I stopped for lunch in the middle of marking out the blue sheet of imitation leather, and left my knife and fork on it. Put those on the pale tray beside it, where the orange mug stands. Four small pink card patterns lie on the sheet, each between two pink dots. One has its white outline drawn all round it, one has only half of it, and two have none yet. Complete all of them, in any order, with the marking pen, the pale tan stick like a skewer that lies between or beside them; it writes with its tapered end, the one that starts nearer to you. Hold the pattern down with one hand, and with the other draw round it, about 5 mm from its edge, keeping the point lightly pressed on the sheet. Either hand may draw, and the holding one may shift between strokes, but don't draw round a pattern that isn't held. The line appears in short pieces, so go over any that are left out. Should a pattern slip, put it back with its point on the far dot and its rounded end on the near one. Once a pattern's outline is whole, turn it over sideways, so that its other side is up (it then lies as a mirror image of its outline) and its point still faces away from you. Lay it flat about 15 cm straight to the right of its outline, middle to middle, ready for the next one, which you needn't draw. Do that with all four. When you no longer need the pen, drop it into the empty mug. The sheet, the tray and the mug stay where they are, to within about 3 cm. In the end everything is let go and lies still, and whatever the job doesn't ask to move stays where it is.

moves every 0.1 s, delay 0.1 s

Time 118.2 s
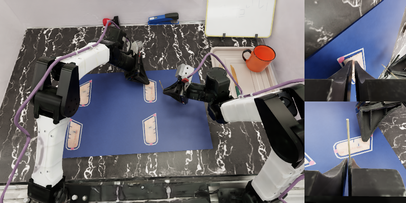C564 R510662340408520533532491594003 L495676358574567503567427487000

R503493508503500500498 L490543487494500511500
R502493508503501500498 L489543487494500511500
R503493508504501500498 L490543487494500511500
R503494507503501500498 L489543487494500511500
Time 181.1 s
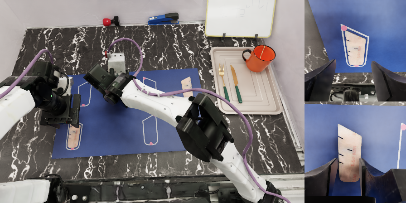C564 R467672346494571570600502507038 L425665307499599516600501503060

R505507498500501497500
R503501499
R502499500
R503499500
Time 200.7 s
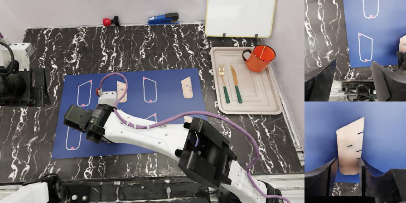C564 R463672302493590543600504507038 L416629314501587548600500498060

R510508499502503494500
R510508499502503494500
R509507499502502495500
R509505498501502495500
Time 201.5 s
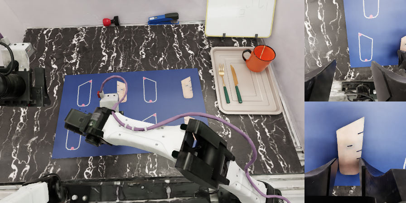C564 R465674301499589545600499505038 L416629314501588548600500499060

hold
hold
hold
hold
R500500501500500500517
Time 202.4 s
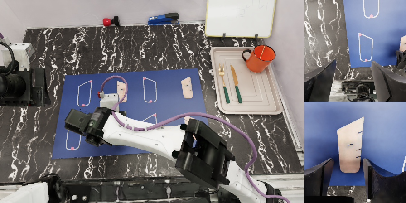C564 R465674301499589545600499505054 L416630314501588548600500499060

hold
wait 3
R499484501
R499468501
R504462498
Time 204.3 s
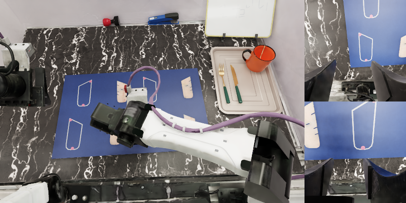C564 R494656296504589545600495502054 L416630314501588548600500499060

R530476507502498504500
R530476506502498505500
R531479504502497504500
R540481503501497503500
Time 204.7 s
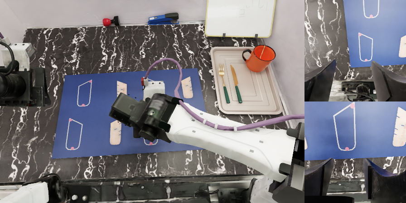C564 R505651299503589546600496501054 L416630314501588548600500499060

R531482503501498504500
R530479504501497505500
R531481503500497504500
R539483502499497502500
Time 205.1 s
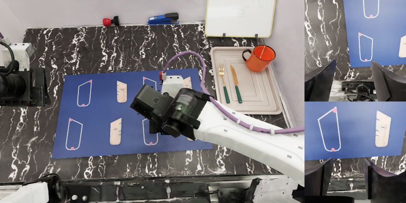C564 R514647300503588547600497500054 L416630314501588548600500499060

R532484502500497503500
R533484500500496502500
R534485499499495502500
R541485500499496501500
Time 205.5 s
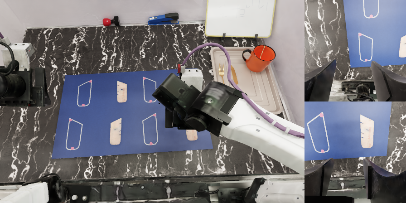C564 R526642303502588548600499498054 L416630314501588548600500499060

R534487499499497501500
R533487498499496501500
R533488497499495501500
R539488498499495501500
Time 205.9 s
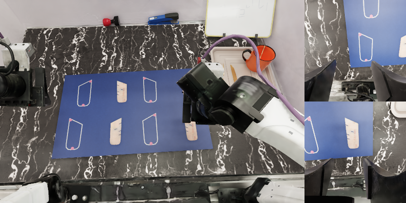C564 R536638305503588548600499497054 L416630314501588548600500499060

R533489498499496501500
R532487498500494502500
R531488498499494502500
R535487500499494502500
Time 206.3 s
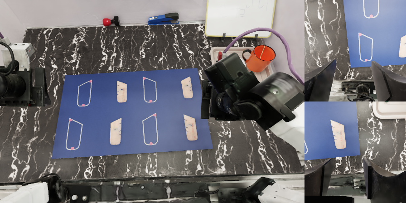C564 R548634306503588548600499495054 L416630314501588548600500499060

R530488499500495502500
R523489498500493502500
R516489499501492502500
R515488500502492503500
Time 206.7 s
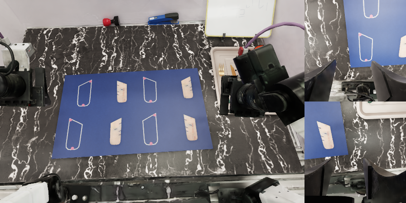C564 R559632306505589546600498494054 L416630314501588548600500499060

R513487501503494503500
R509486502504494503500
R505486502504494503500
R503486503504494503500
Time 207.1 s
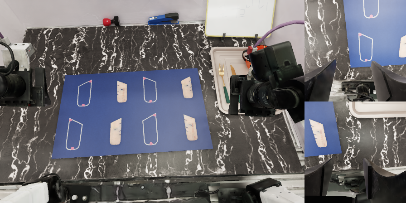C564 R564631306505589545600497495054 L416630314501588548600500499060

R503486503504495504500
R503486503505495504500
R503486504505495504500
R500487504505495503500
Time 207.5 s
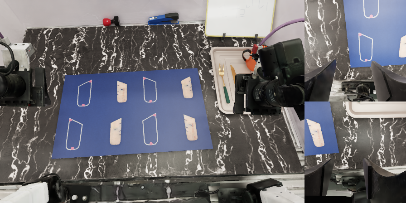C564 R567631306504590544600498495054 L416630314501588548600500499060

R497487503505495503500
R495488503505496503500
R495489503505496503500
R495489503505496503500
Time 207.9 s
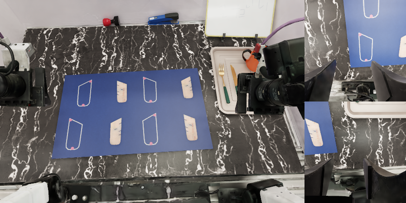C564 R568630306504590544600497496054 L416630314501588548600500499060

R495489503505496504500
R495490503505497503500
R497492503504498502500
R498496503503499501500
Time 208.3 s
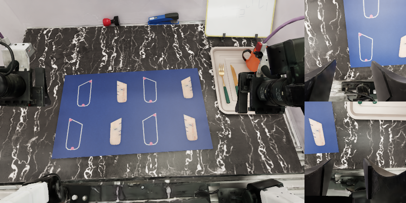C564 R567628306501588547600500498054 L416630314501588548600500499060

R498499503
R499501503
R499501503
R500501502
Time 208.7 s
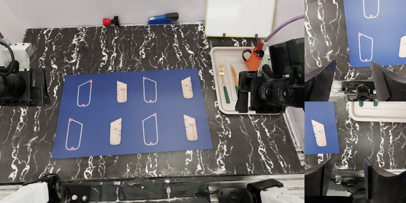C564 R566627307500587548600501499054 L416630314501588548600500499060

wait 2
R501502499
R501502499
R501502499
R501502499
R500502499
R500502499
R500502499
R501502499
R501502499
R501502499
R501502499
R501502499
hold
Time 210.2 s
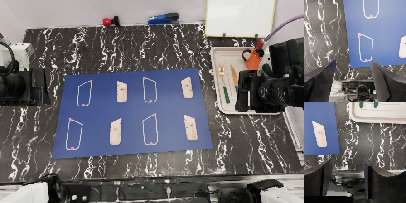C564 R566627307500587549600501499054 L416630314501588548600500499060

hold
hold
hold
hold
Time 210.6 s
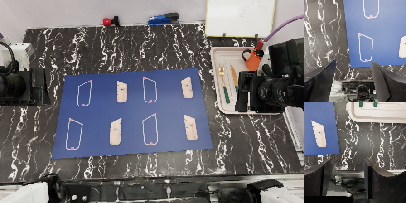C564 R567627307500587548600500499054 L416630314501588548600500499060

hold
hold
hold
hold
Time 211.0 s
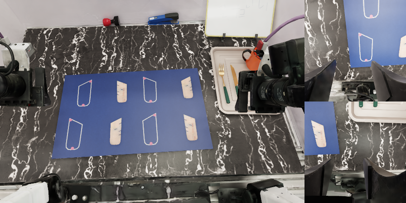C564 R567627307500587548600500499054 L416630314501588548600500499060

done
